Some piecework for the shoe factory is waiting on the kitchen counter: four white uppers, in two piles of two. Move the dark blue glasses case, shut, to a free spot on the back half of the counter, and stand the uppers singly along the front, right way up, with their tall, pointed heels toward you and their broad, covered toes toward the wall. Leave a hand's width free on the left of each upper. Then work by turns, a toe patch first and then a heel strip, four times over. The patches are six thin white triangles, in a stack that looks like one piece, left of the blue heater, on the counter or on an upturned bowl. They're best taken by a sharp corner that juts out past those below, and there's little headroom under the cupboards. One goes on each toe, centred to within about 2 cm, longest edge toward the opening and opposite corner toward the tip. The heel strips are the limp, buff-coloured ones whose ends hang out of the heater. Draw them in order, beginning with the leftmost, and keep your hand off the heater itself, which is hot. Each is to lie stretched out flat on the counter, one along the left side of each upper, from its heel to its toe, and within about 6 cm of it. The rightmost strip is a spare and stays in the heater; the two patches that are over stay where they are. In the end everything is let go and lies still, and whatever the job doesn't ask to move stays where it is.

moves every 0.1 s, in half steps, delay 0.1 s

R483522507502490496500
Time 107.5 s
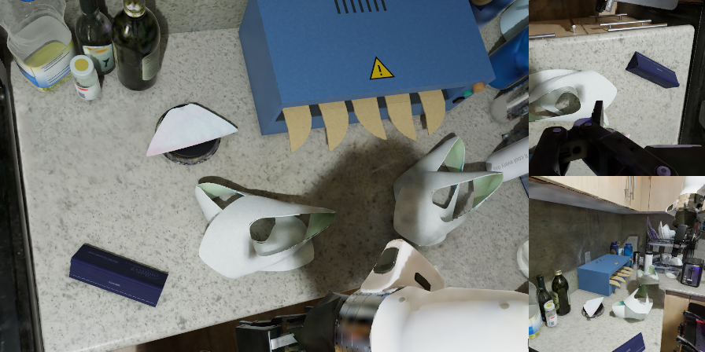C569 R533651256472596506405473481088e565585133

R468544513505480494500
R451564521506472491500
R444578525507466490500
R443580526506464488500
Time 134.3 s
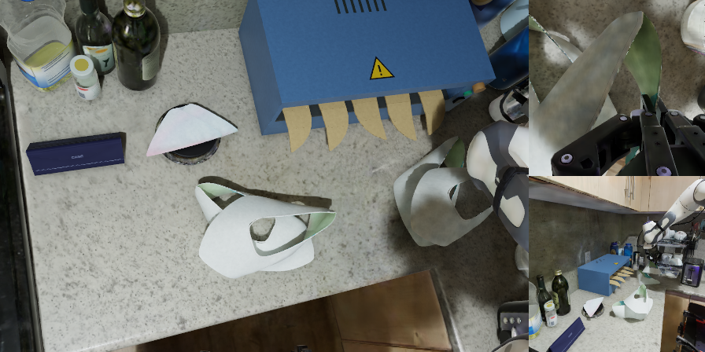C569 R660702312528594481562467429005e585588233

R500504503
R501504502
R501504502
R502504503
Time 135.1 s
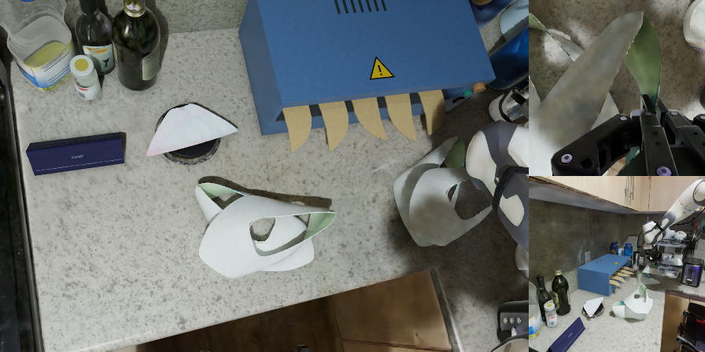C569 R659702313527594481562468428005e585589233

R502498503
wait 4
R467478484500512500495
R432454470500524500495
R399430455500536500495
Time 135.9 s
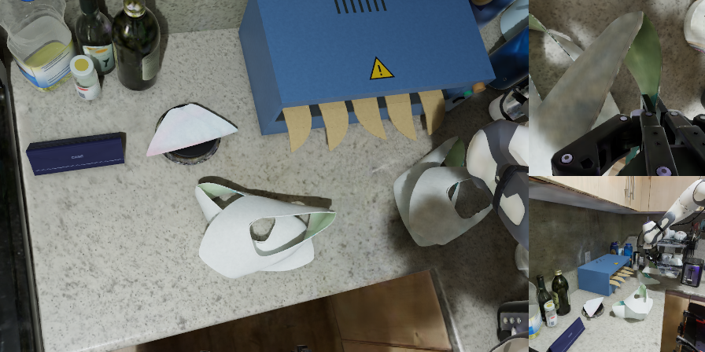C569 R658702313526595480560468426005e584587232

R375412442499540498495
R370422436499540498495
R375442432499538498495
R388464433499536498495
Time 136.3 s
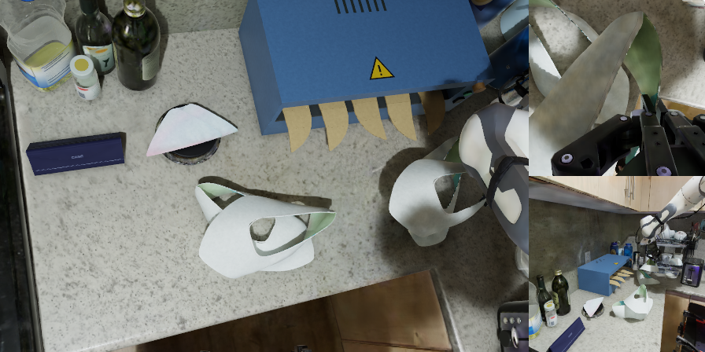C569 R642691308521595476546468417005e577581228

R393482434499536498495
R396490434500536497495
R396492437500534497495
R394492438500534497495
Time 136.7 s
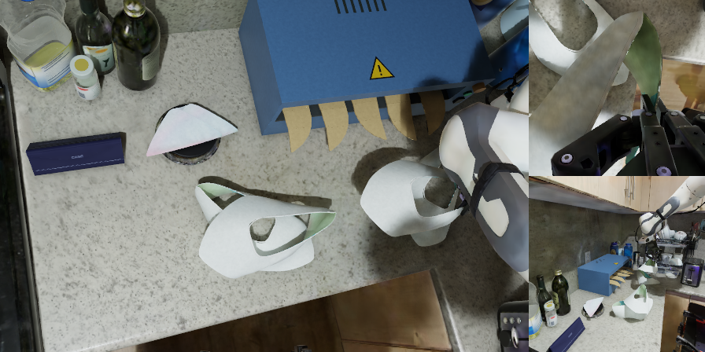C569 R628690303516595472533468411005e572576222

R394490438500534497495
R395488440500534497495
R395488440500536497495
R395488440500536497495
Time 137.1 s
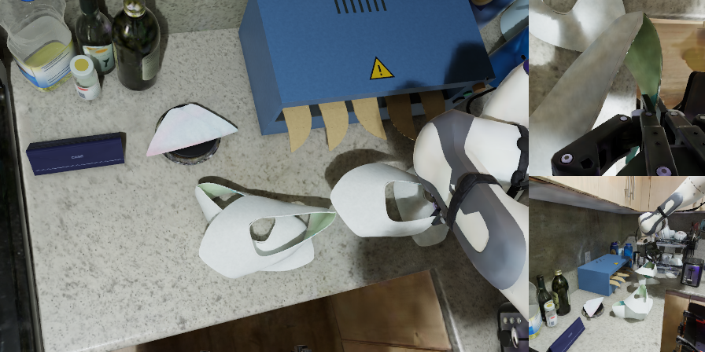C569 R614690297511595470519468407005e567573218

R398490440499534496495
R399490442499534496495
R398490443499534496495
R400490443499534496495
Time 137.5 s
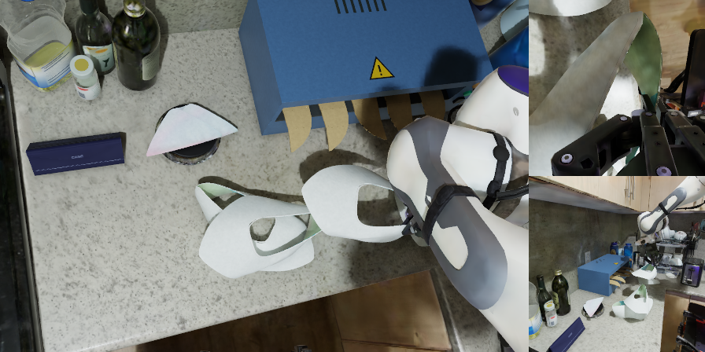C569 R599690293505595468505468405005e563570213

R400490443499534496495
R400490443501534494495
R403490444501534494495
R403492444501534494495
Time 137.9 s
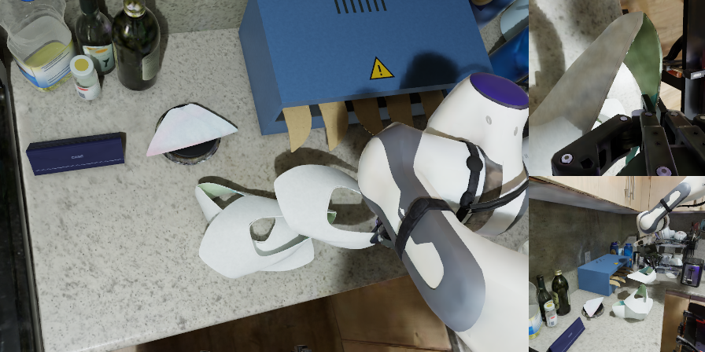C569 R584690288499595467491467406005e559568208

R404492446501534494495
R406492447501534494495
R405494450501534494495
R406494452501534494495
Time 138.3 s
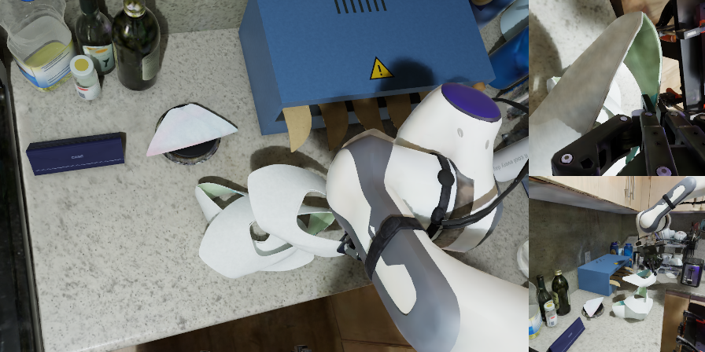C569 R569690284494594467478467408005e556567203

R409496452501534492495
R409496452501534492495
R409498455503534493495
R410498456504534492495
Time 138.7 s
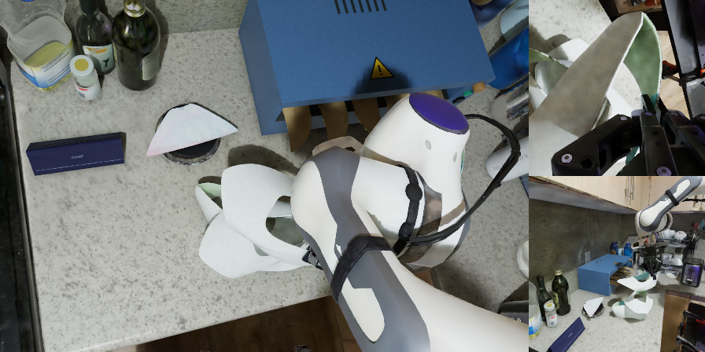C569 R554689279488594467465465413005e552566198

R412500460504534492495
R413502461504534492495
R416502462504534492495
R416502462504536492495
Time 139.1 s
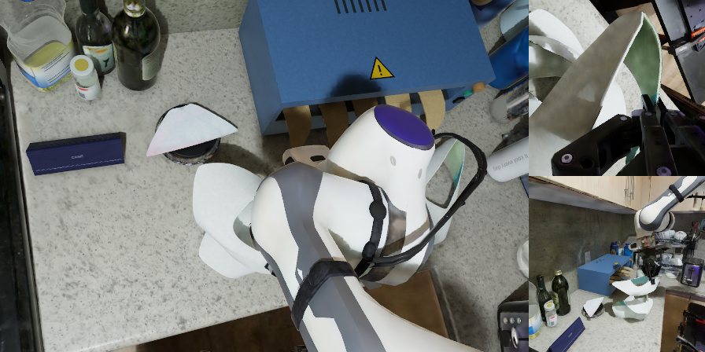C569 R539689276483594469453465419005e549565193

R416504462504536492495
R417504463505536489495
R418504465505534489495
R417504466505534489495e490500445
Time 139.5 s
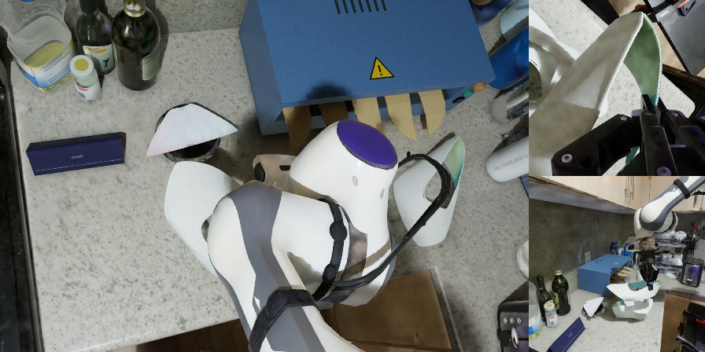C569 R524689273478593472441465427005e547565189

R419504467504534492495e493500449
R419510469504536492495
R422514470504536492495
R425518470504536492495
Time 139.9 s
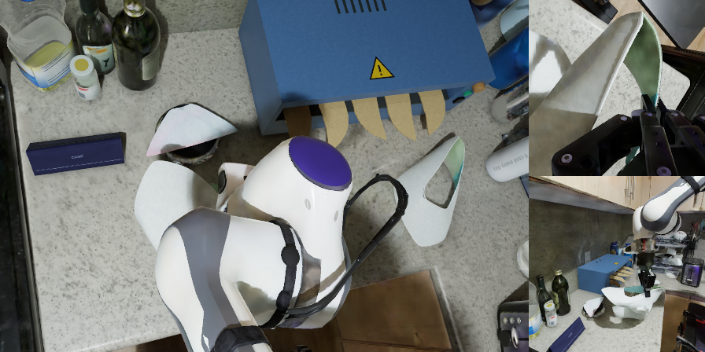C569 R510689270475594475431465437005e546565185

R426528472504534492495
R429538472504534492495
R431546476504534492495
R434558476503532493495
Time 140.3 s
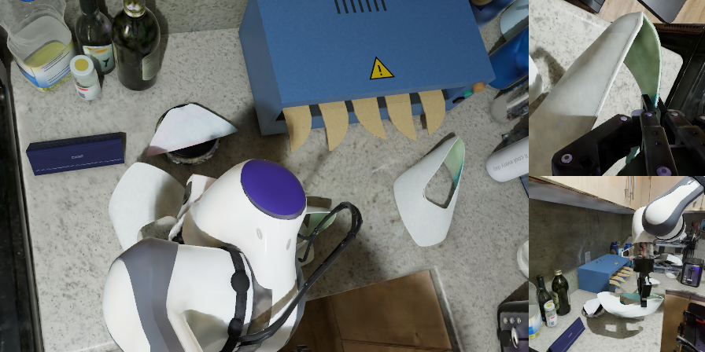C569 R496692268472594480423466447005e544565185

R434566481501530494495
R438570483501530494495
R458584486500524493495
R475598489498518494495
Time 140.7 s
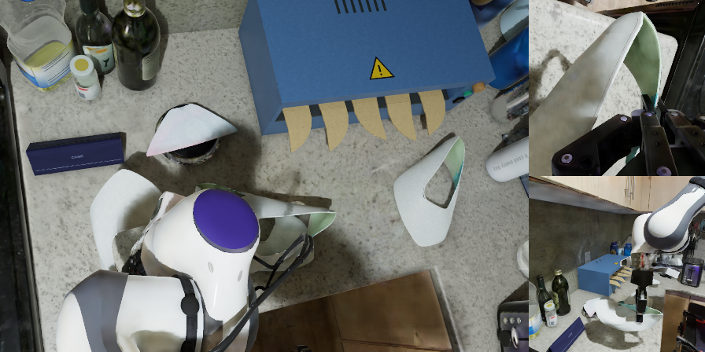C569 R485700266470594485416467456005e542565191

R489606491499512496495
R497606492499508496495
R501596492499506496495
R501582492
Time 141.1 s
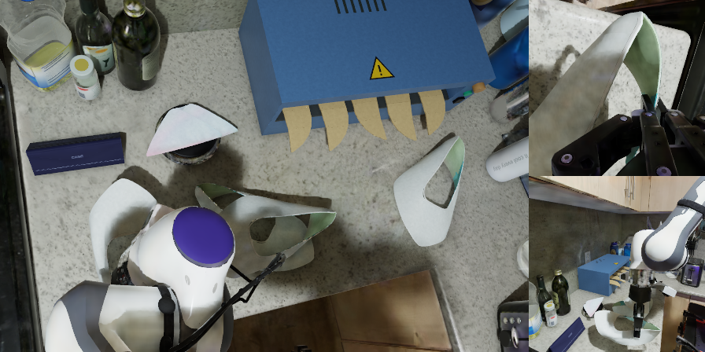C569 R484714265471595486414467461005e541567203

R501566492
R501552494
R499540496
R499526498
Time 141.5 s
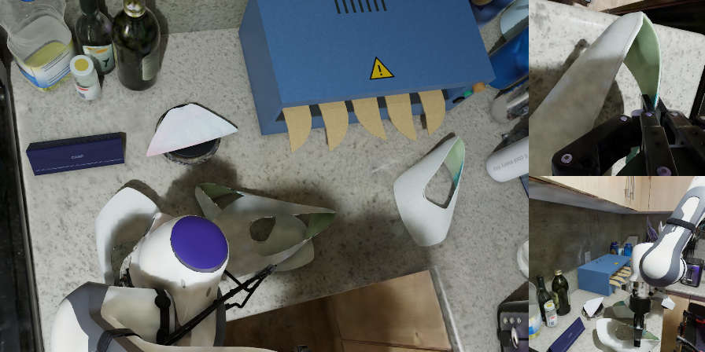C569 R484722265471595485413468462005e541570213

R499522498
R499520498
R500522497
R499524496
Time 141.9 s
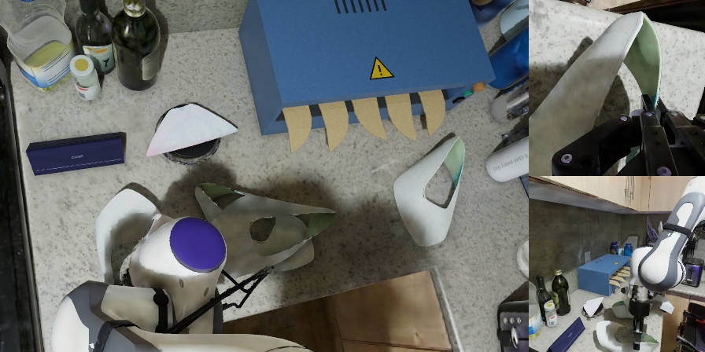C569 R484725265471595485413467462005e540572217

R499524496
R500520497
R500514497
R500508497
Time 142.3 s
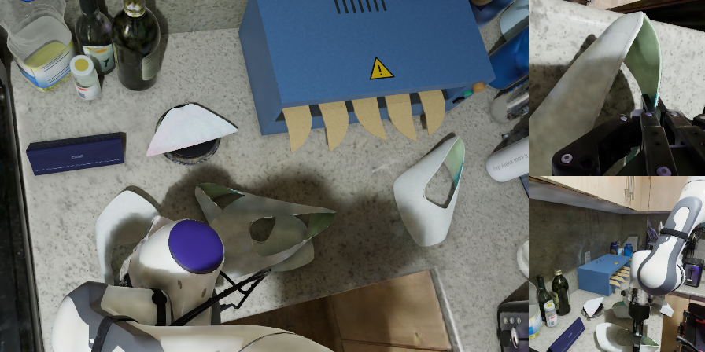C569 R484728265471594485413467462005e540573219

R503504498
R503504498
R505502497
R504502495
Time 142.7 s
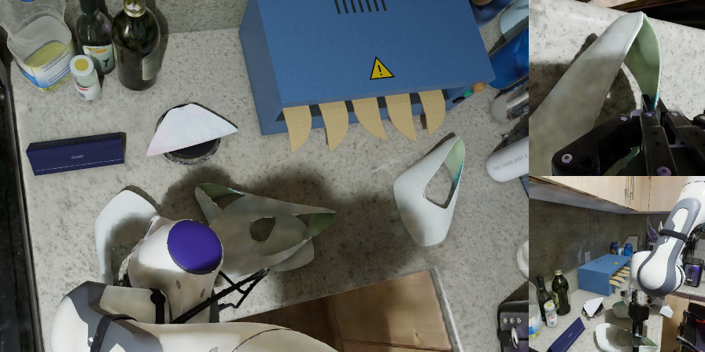C569 R483728265471595486413468462005e540573220

R505502494
R507502495
R508502497
R506500498
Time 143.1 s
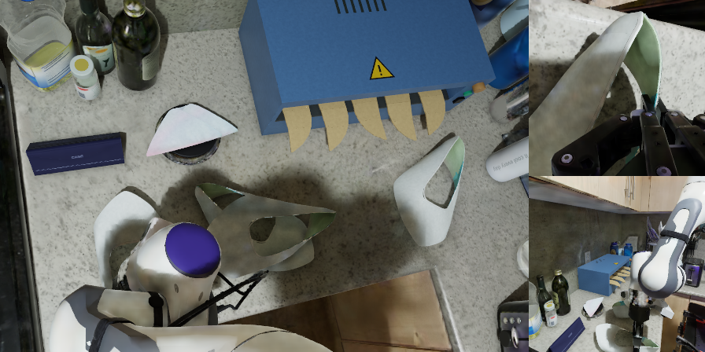C569 R484728265472595486413468461005e540573220

R504500499
hold
hold
hold
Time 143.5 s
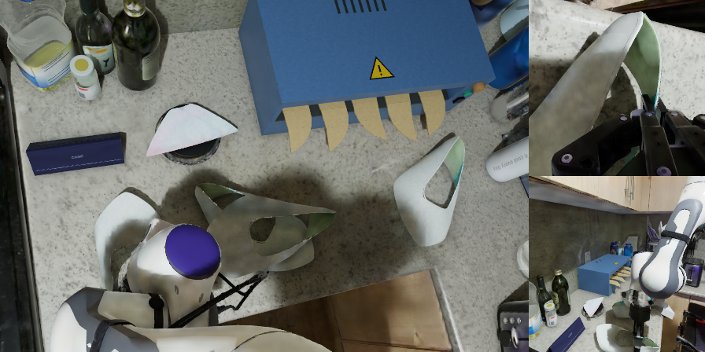C569 R484729264472595486414469461005e540573220

hold
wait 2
R501498502500502500527
R500498500498500501527
R500498500498500501525
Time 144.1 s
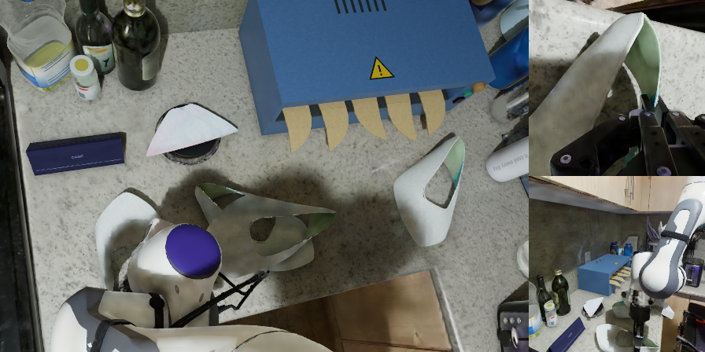C569 R484729264472595486414469461017e540573220

R500498500498500501515
R500498500498500501506
hold
hold
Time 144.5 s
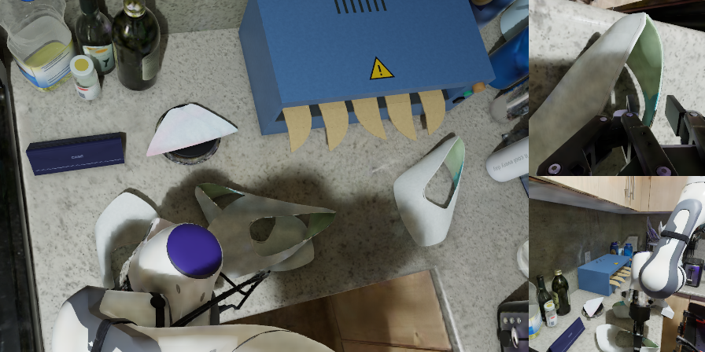C569 R484729265472595486413469461032e540573220

R496498498
R496498498
R496498498
R496498498
R497496500
R510456507
R525416514
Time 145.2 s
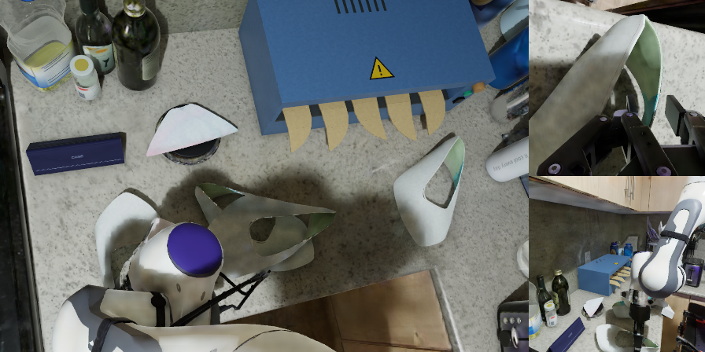C569 R484728264472595485414468461032e541572217

R550406525503502498500
R572412532505504494500
R583434529504504492500
R594458524502506489500
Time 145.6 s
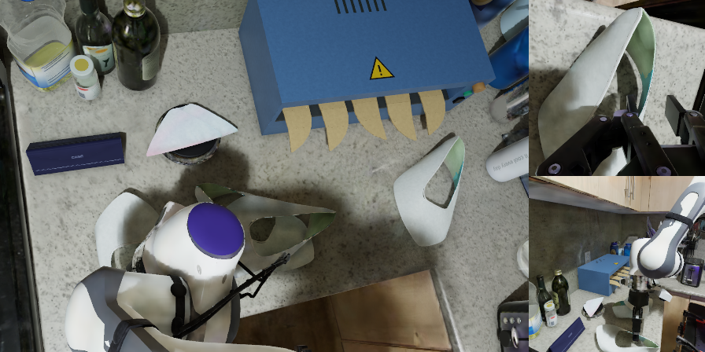C569 R491715270471595486413468461032e543568207

R596474524501508487500
R596482527499510488500
R594482528499510488500
R593482530499510488500
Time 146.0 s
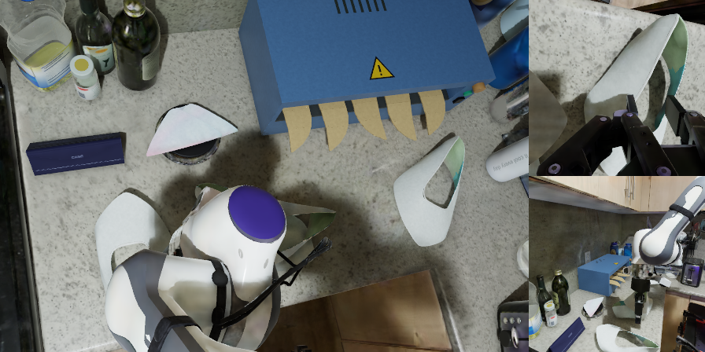C569 R505711274475596487411472463032e545566201

R589480532500512490500
R588478533500512490500
R586478537500512490500
R584478538500510490500
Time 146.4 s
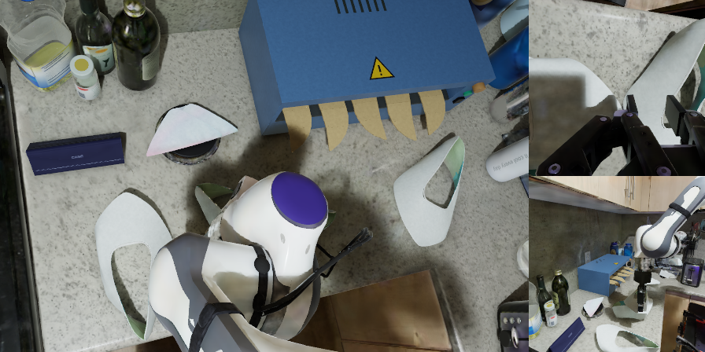C569 R519708279479597488409477467032e547566199

R585480540500510490500
R586482541500510490500
R585484543500512490500
R585488543500512490500
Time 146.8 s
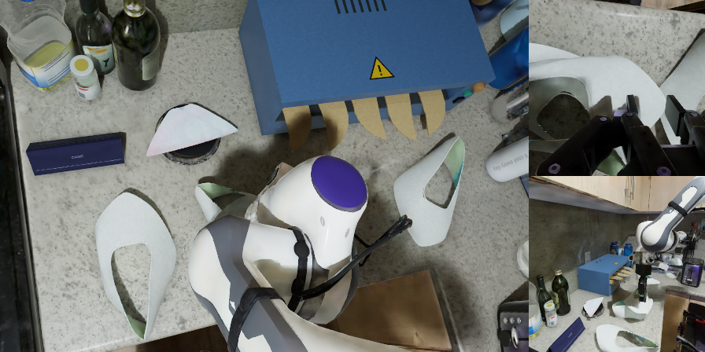C569 R532705284484598489407481470032e549566199

R585490543500512490500
R585494543499510491500
R584498545499510491500
R585504547500512493500
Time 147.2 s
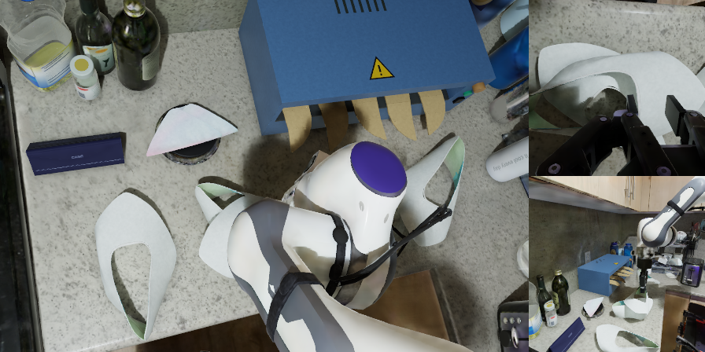C569 R546702289488599491405486473032e551566200

R584510548500512493500
R585514550500512493500
R585516550499510491500
R583516551499510491500
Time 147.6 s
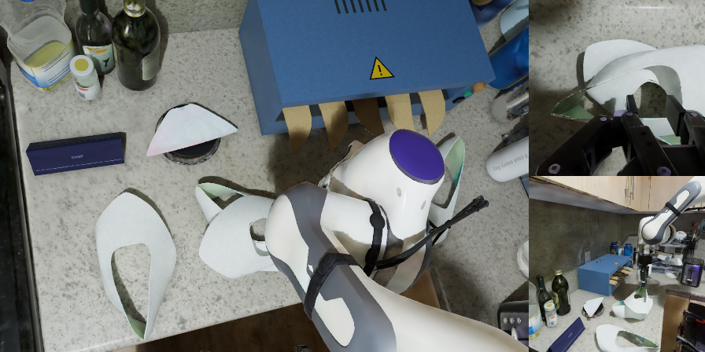C569 R560701294492599492403490477032e554566203

R584516553499510491500
R584516553500512493500
R584516553500512493500
R587516553500512493500
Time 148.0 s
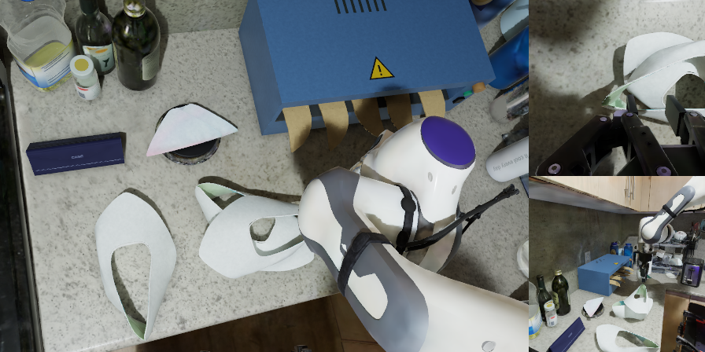C569 R573701300495600493402494481032e558568208

R587518553499510491500
R586518554499510491500
R586520554499510491500
R588522555500510493500
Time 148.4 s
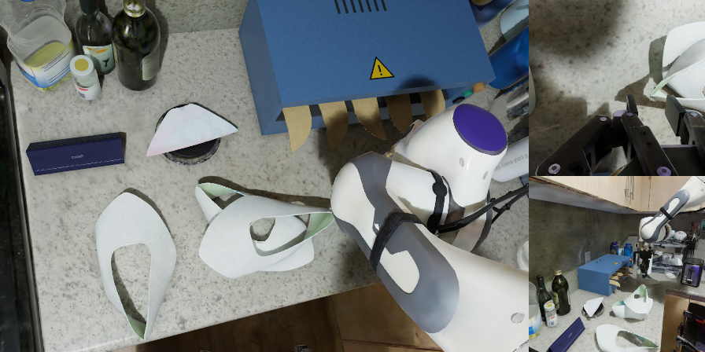C569 R586701305499600494401499485032e562570212

R588522555500510493500
R590526554500510493500
R590528554500510490500
R588530555500510490500
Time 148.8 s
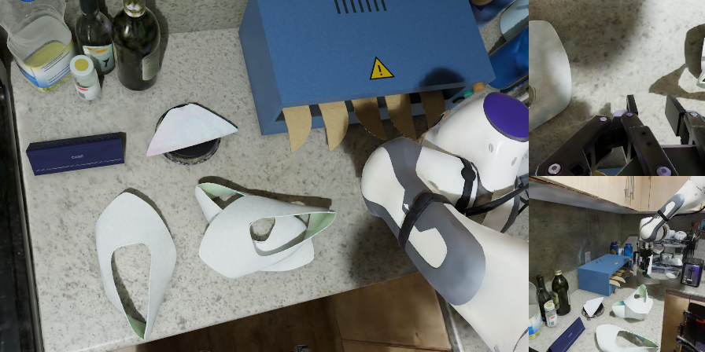C569 R600701311503600495401502489032e566573218

R587534556500510490500
R587538556501510492500
R587542556501510492500
R590546556501510492500
